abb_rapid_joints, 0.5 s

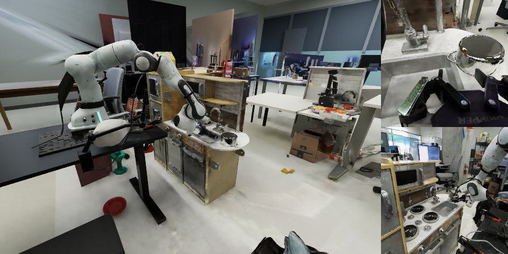R joints -31 72 3 -81 144 145 16, 695 -318 52, 87 -9 -49, -10 -99 -1, 70. Camera -111 -1161 590, 53 76 -38, 82 -58 0
MoveAbsJ [-30.6,71.7,2.6,-80.6,144.2,145.2,15.8], vmax, fine, tool0;
g_MoveTo 70.2;

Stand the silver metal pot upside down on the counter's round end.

MoveAbsJ [-31.0,69.0,3.0,-85.0,145.7,144.7,13.3], vmax, fine, tool0;
g_MoveTo 69.6;
